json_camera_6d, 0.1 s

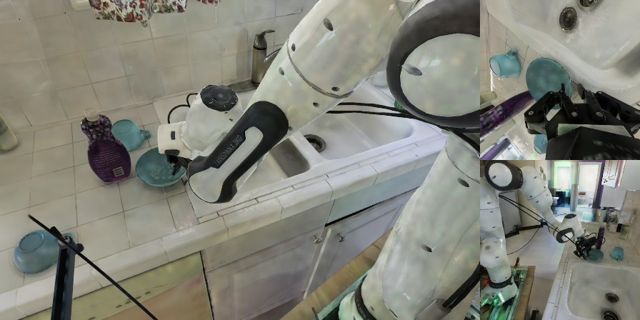R -158 44 833, -36 46 82, 75 66 -4, 37. Camera 659, 0 -70 -71
{"arm": {"position": [-0.158, 0.044, 0.833], "rotation": [0.560, -0.595, 0.576, 0.748, 0.662, -0.044], "gripper": 0.037}}

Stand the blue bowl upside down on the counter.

{"arm": {"position": [-0.159, 0.043, 0.832], "rotation": [0.562, -0.592, 0.578, 0.742, 0.670, -0.036], "gripper": 0.037}}
